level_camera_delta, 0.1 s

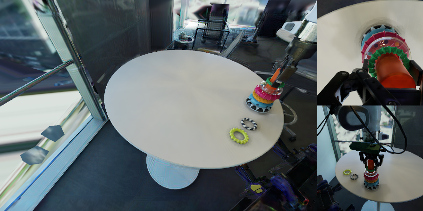R 480 323 453, 0 100 1, -58 1 -82, 64. Camera 464, 1 72 70, 100 -1 0

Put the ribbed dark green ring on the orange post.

R499502499500500500461
